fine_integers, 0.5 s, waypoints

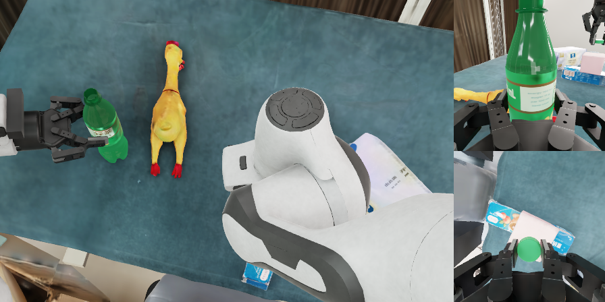R 340 -21 167, -1 -1 -100, 97 22 -1, 29. L 466 338 121, 33 -93 -16, -94 -34 0, 55. Camera 14 6 1037, 43 8 -90, 17 -98 0
34049,-2085,16736,-19591,-24552,262,2911,46555,33813,12129,15958,-11204,13575,5482

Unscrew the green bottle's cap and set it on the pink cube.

34523,-2099,13516,-19577,-24573,84,40,46582,33823,12122,15962,-11191,13584,1501
